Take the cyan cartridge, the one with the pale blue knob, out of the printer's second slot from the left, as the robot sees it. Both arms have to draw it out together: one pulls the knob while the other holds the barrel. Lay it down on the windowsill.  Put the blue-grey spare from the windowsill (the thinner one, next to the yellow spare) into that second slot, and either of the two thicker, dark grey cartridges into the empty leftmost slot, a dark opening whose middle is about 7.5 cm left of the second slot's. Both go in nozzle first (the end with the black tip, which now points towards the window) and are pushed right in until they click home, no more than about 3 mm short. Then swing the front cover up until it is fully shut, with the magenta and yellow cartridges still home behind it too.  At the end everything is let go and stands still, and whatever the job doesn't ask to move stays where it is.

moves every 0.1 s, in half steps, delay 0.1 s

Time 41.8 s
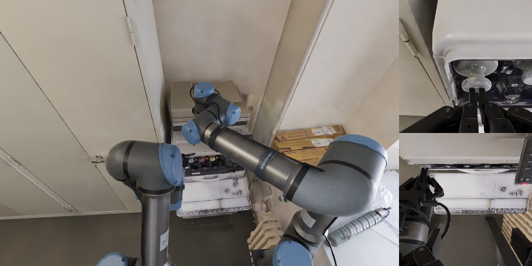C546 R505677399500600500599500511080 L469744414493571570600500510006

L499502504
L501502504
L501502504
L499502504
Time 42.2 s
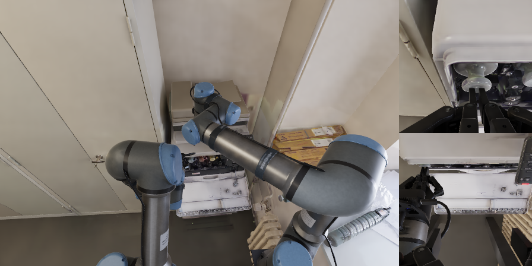C546 R505677399500600500599500511080 L469744415493571570600500510006

L499502504
L499502504
L501502504
L500502506
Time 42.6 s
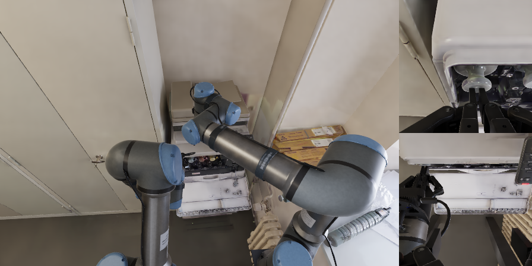C546 R505677399500600500599500511080 L469744415493571570600500510006

L499500504
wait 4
L501500504
L501500504
L500500506
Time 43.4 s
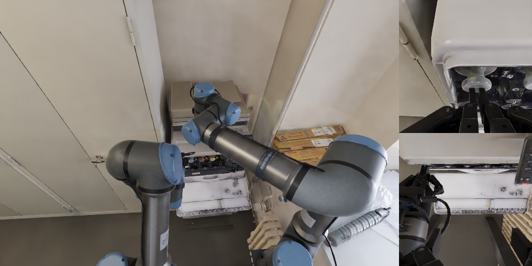C546 R505677399500600500599500511080 L469744416493571570600500510006

L499500504
hold
hold
hold
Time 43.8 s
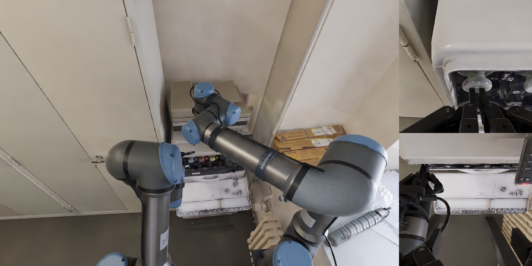C546 R505677399500600500599500511080 L469744417493571570600500510006

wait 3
L506500490
L511498479502498500500
L514496474
L514494482502498501540
L516494490502500501540
L524496496502500500540
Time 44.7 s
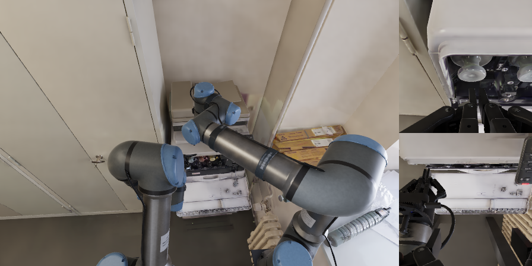C546 R505677399500600500599500511080 L471744413492571570599501511019

L529496501502500500532
L533500502500500500519
L529500501500500500506
L529500501
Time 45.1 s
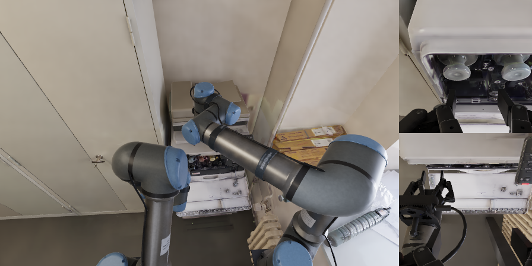C546 R505677399500600500599500511080 L477744413492570571599500510052

L530500503
L534500504
L534500504
L533500502
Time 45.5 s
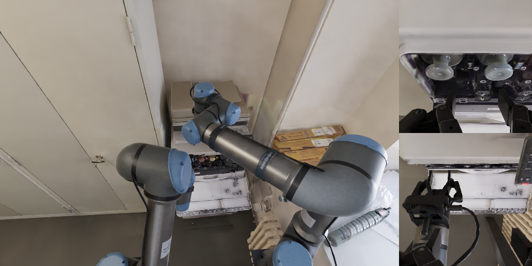C546 R505677399500600500599500511080 L482744414493570571599500510052

L530500503
L522500505
L518500508
L511500518
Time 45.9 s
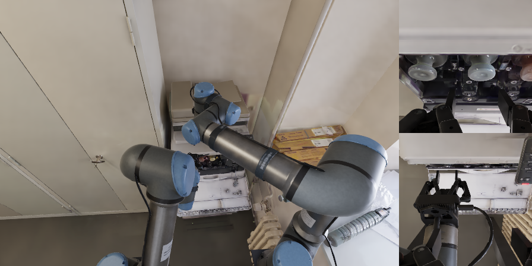C546 R505677399500600500599500511080 L487744415493570571599500510052

L506500525
L500500523
L498500517
L498500515
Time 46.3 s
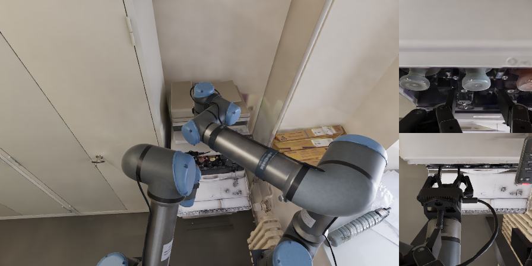C546 R505677399500600500599500511080 L488744418493570571599500510052

L498500517
L498500517
L498500515
L498500515
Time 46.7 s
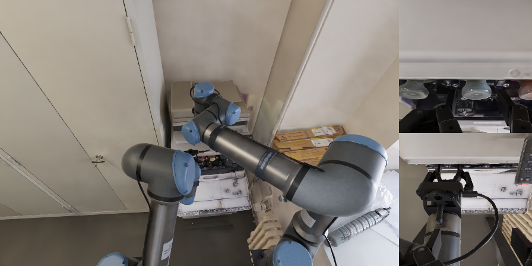C546 R505677399500600500599500511080 L487744421493570571599500510052

L499500511
L499500504
L500500500500500500460
L500500500500500500460
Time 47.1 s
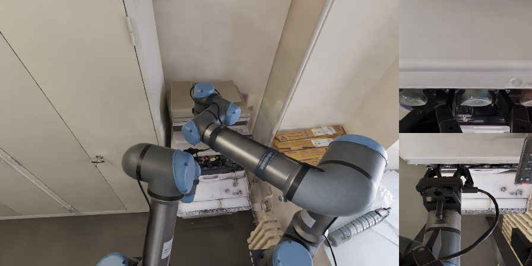C546 R505677399500600500599500511080 L487744423493570571599500510051

L500500500500500500460
L500500500500500500465
L498500500500500500465
L500500500500500500464
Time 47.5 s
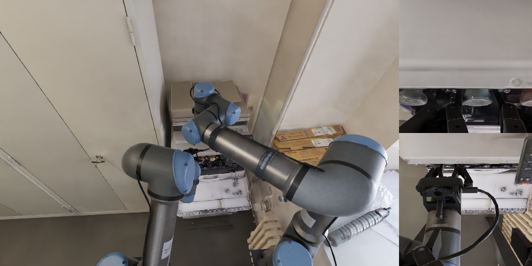C546 R505677399500600500599500511080 L487744423493570571599500510035

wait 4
R495508503 L500500498
R489518505 L499500496
R484524508 L500500494
R484526508500500498500 L500500494
R484526508 L500500494
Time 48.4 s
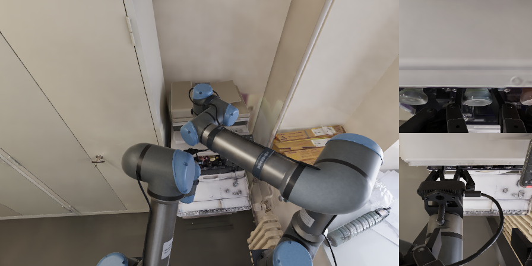C546 R502681401500600500599500510080 L487744422493570571599500510035

R484524508 L500500494
R484524508 L502500493
R486526508 L502500493
R487526505 L504500483
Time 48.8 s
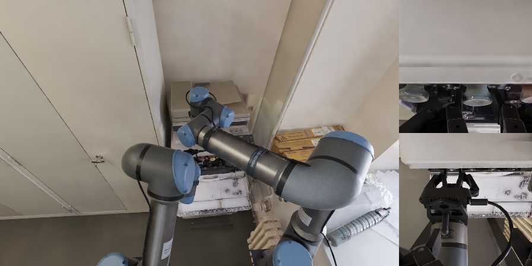C546 R499686402500600500599500510080 L487744421492570571599500511035

R491526504 L503500472
R492526502 L506498466
R493526504 L506498466
R492526502 L506498466
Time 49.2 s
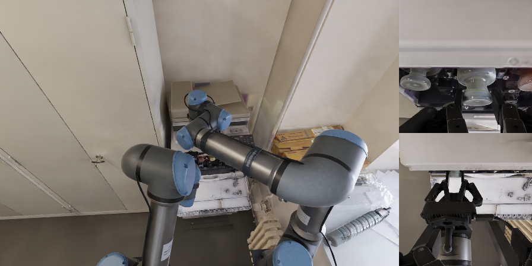C546 R498690403500600500599500510080 L488744416492570571599500510035

R492526502 L504500466
R494524501 L503500472
R495524503 L505498472
R492524502 L505498470
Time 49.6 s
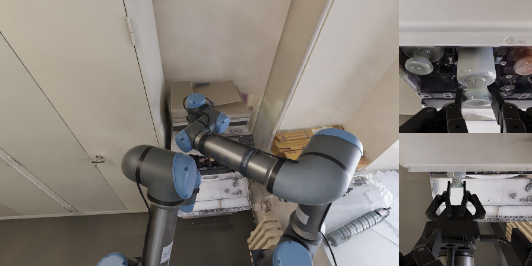C546 R497695404500600500599500510080 L488744410492571570599500510035

R492526502 L506498466
R492526502 L504498468
R495526503 L506498467
R492526502 L504496468
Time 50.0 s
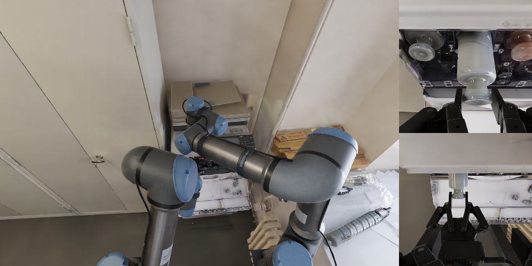C546 R496699404500600500599500510080 L489744404492571570599500510035

R494522501 L505496472
R492524502 L503496472
R495524503 L505498470
R492528502 L504498466
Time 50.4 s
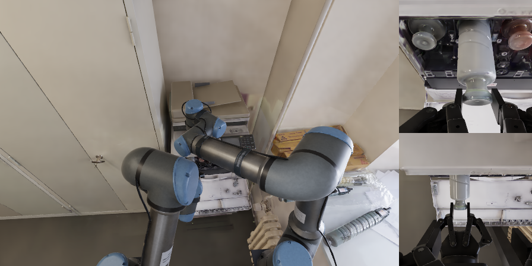C546 R494703405500600500599500510080 L489744400492571570599500510035

R492526502 L506498467
R492526502 L504496468
R493526504 L506496467
R494524501 L503496472
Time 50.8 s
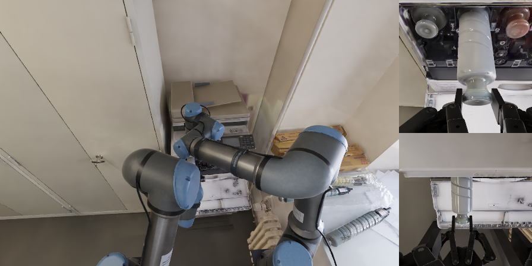C546 R493707406500600500599500510080 L490744394492571570599500510035

R494524501 L505496472
R494524501 L503496470
R492526502 L506496467
R492526502 L504498468
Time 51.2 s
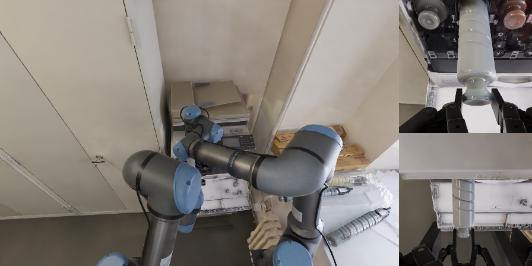C546 R492711406500600500599500510080 L490744388492571570599500510035

R492526502 L506498467
R492526502 L504498468
R494524501 L503496472
R494524501 L503496472
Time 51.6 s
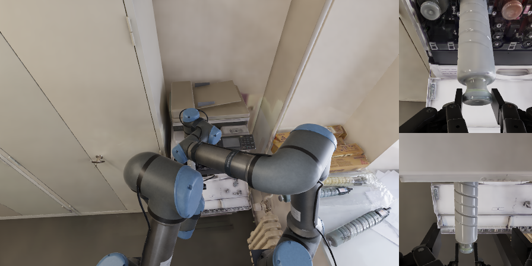C546 R491716407500600500599500510080 L491744382492571570599500510035

R494524501 L505496470
R492526502 L506496467
R492526502 L504496468
R492526502 L504496468
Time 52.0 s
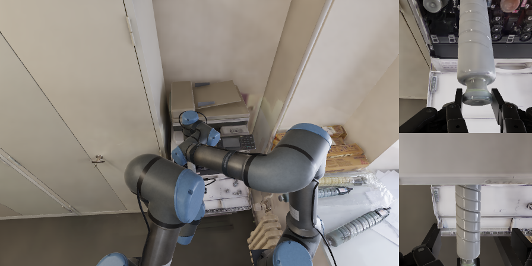C546 R490720407500600500599500510080 L492744377492571570599500510035

R492526502 L504498468
R494524501 L505498472
R496526501 L502498485
R500530500 L501496496
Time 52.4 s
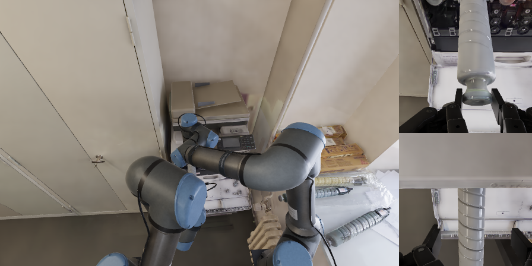C546 R489724408500600500599500510080 L492744372492571570599500510035

R500534500
R500534500
R500534500
R500534498
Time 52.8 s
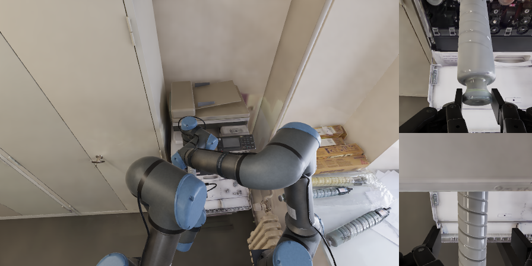C546 R488730408500600500599500510080 L492743372493570571599500510035

R501534498
R500532498
R500528500
R500526500
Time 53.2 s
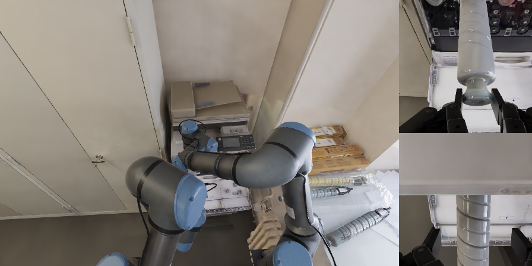C546 R488736408500600500599500510080 L492743372493570571599500510035

R502524500
R501522498
R500520498
R500518500
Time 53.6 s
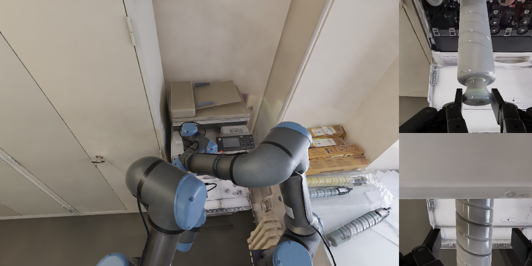C546 R489739408500600500599500510080 L492743372493570571599500510035

R500516500
R502514500
R501514498
R500514500
